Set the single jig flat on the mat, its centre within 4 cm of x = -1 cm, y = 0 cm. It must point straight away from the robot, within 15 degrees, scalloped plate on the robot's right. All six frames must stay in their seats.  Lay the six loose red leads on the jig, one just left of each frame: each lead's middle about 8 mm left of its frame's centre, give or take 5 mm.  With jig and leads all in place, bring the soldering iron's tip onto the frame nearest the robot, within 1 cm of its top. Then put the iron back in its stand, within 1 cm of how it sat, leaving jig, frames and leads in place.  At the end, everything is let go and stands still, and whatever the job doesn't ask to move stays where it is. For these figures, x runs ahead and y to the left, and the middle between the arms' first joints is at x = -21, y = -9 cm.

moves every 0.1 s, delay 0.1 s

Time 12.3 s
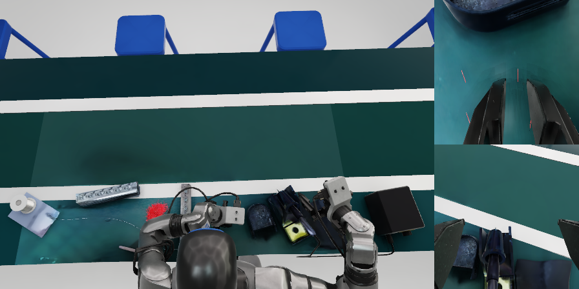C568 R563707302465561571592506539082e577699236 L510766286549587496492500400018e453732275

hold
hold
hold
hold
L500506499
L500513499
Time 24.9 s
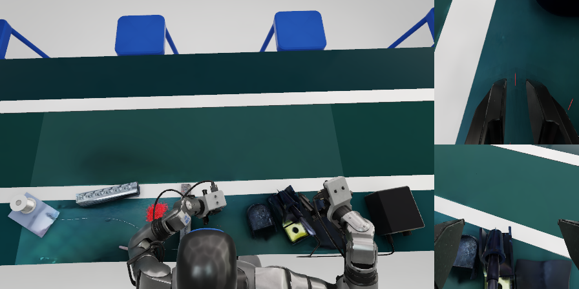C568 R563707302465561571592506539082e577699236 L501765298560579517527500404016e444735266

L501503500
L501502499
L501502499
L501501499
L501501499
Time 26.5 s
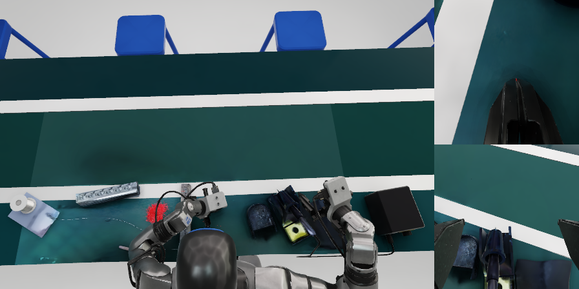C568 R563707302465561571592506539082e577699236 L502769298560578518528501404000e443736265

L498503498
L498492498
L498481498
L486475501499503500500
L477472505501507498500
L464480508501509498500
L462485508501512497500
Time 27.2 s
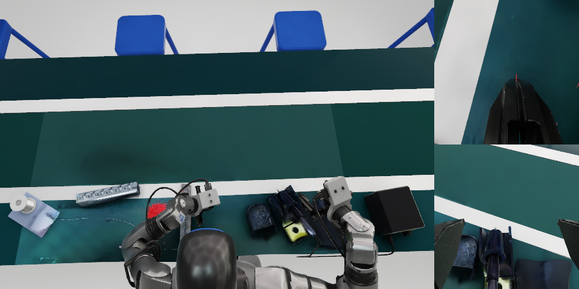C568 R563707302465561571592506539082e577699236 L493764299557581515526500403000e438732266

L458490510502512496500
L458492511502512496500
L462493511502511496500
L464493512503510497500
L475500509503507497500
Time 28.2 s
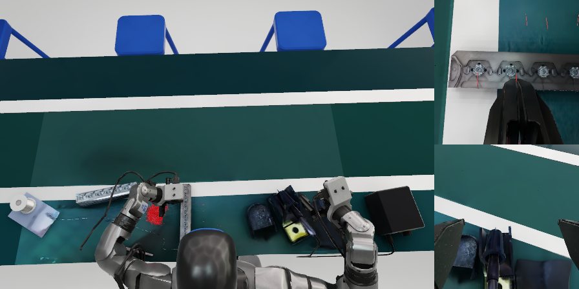C568 R563707302465561571592506539082e577699236 L468765303561579501504498400000e426722260

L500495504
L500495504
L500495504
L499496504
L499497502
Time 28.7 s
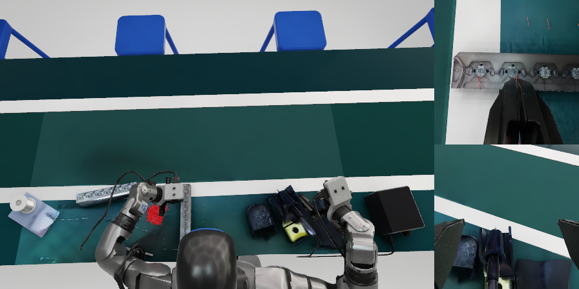C568 R563707302465561571592506539082e577699236 L468765304561579502504499400000e426722261

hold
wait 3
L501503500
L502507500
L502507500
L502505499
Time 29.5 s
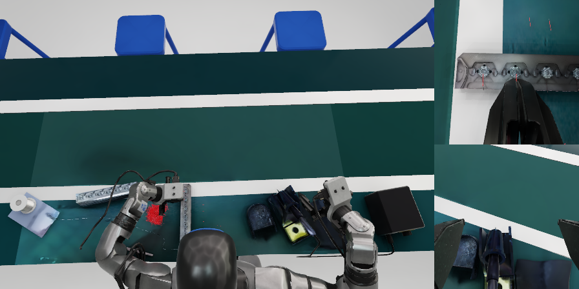C568 R563707302465561571592506539082e577699236 L469765304562579502504500400000e426722261

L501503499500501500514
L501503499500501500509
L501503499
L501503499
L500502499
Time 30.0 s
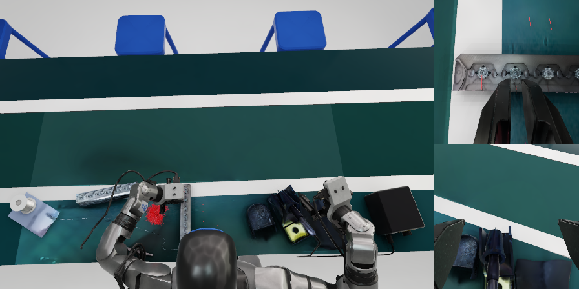C568 R563707302465561571592506539082e577699236 L469765304562579502503500400009e426723261

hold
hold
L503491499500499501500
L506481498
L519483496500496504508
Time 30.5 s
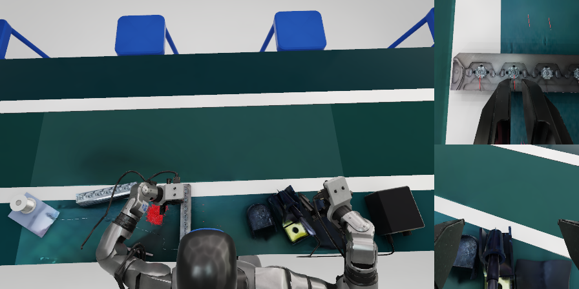C568 R563707302465561571592506539082e577699236 L469765304561580502504499400009e426723261

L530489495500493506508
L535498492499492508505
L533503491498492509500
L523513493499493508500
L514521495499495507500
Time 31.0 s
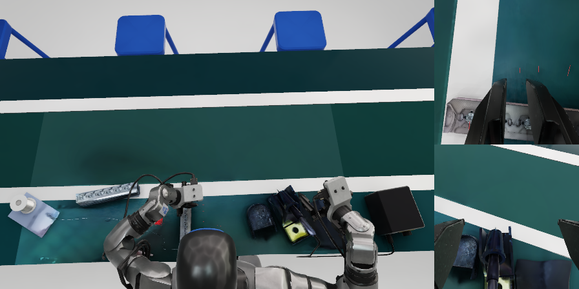C568 R563707302465561571592506539082e577699236 L483762301554584506513499401016e430724266

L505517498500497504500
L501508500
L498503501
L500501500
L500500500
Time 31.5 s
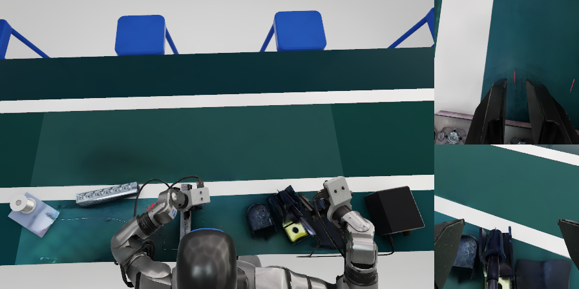C568 R563707302465561571592506539082e577699236 L485766300550586508516499401016e434727267

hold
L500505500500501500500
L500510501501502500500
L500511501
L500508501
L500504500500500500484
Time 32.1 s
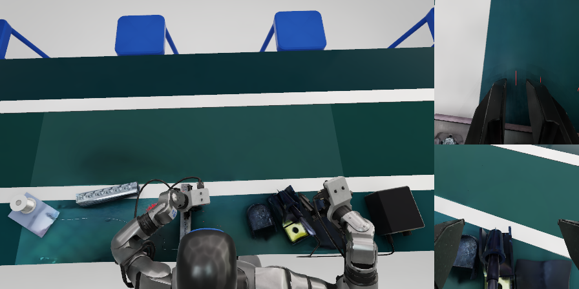C568 R563707302465561571592506539082e577699236 L485769300550586508515500401016e434728266

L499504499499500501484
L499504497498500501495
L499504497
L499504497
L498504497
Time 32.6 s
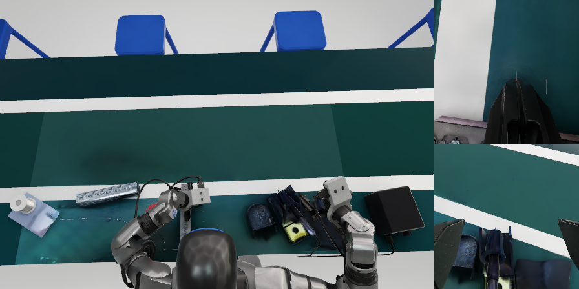C568 R563707302465561571592506539082e577699236 L485769301550586509515502401000e433727266

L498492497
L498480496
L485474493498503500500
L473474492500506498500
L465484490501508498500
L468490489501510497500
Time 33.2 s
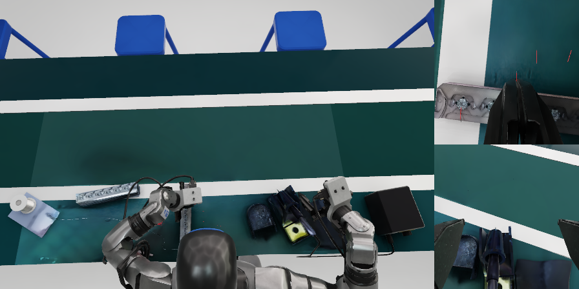C568 R563707302465561571592506539082e577699236 L476763299547588506513500401000e429723265

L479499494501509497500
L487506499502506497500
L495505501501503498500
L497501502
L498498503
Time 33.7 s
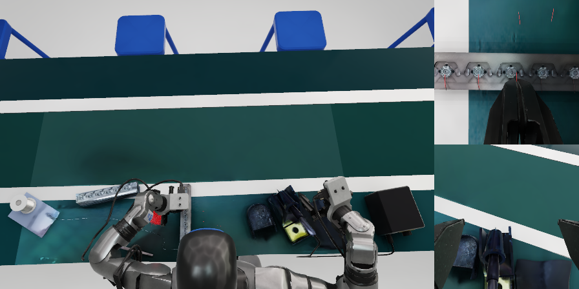C568 R563707302465561571592506539082e577699236 L469765296550587501503499400000e423719258

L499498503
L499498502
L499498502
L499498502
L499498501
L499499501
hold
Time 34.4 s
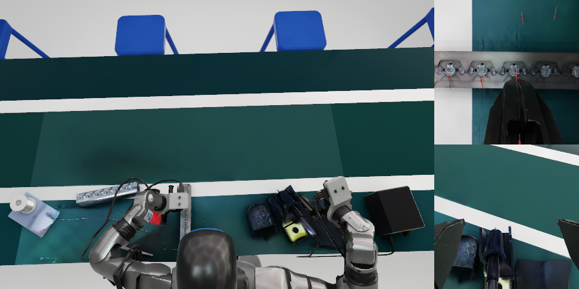C568 R563707302465561571592506539082e577699236 L468764296550587501503500400000e423719258

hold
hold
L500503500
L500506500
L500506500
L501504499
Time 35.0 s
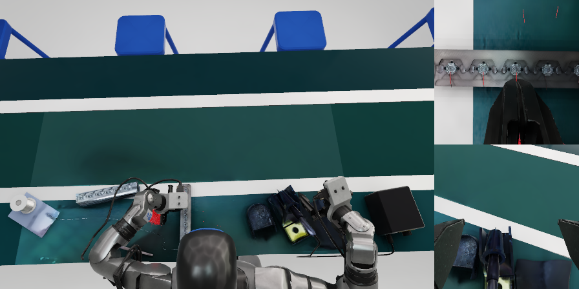C568 R563707302465561571592506539082e577699236 L468765297550587501503500400000e423719258

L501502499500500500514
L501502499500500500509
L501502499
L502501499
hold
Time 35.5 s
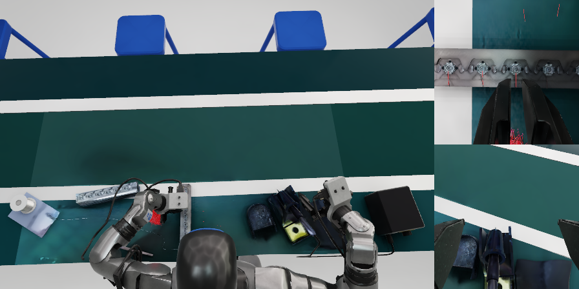C568 R563707302465561571592506539082e577699236 L468765297550587501504500400009e423720258

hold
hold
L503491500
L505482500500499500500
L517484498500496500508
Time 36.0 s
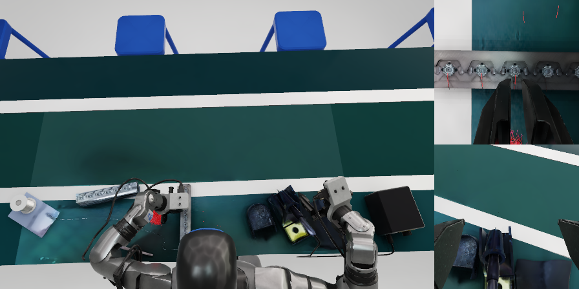C568 R563707302465561571592506539082e577699236 L469764297550587502504500400009e424720259

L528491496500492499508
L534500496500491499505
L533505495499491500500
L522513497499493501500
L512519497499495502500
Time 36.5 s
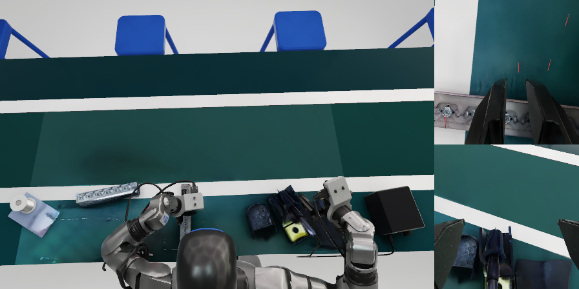C568 R563707302465561571592506539082e577699236 L482762295551586507514500401016e429724263

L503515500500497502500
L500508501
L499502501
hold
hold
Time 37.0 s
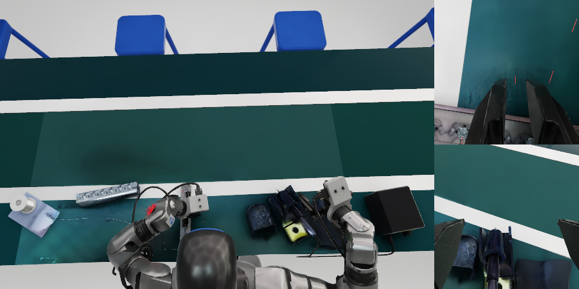C568 R563707302465561571592506539082e577699236 L484766295550586508517500401016e431728263

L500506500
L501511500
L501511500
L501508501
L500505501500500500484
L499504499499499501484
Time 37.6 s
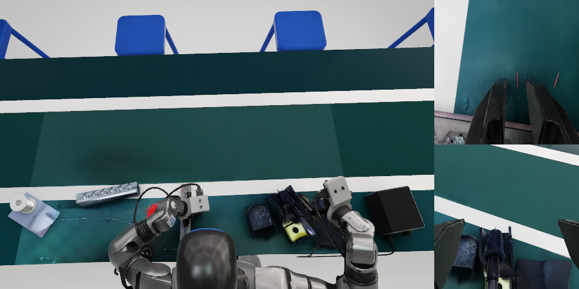C568 R563707302465561571592506539082e577699236 L484769296550586510517502401011e432729263

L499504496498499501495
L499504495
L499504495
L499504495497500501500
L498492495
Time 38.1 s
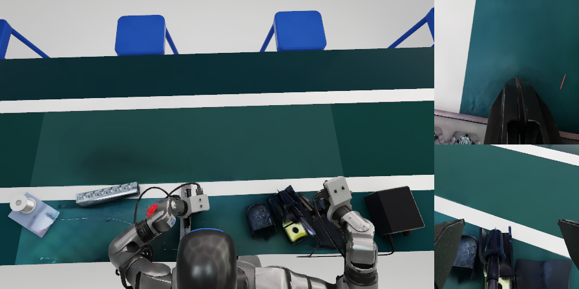C568 R563707302465561571592506539082e577699236 L484769296550586512518503402000e432728263

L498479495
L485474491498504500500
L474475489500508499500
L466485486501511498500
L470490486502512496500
